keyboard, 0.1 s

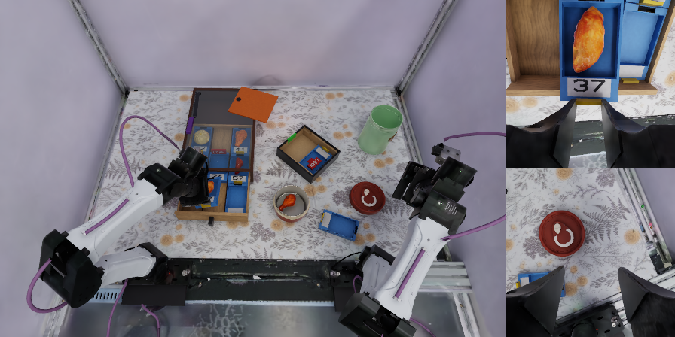R 412 750 343, 30 72 63, 90 0 -43, 64. L -167 838 368, 16 91 37, 98 -19 6, 29. Camera 966, -2 87 49, 100 2 0

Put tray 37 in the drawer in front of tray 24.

L> f3 j1 x29
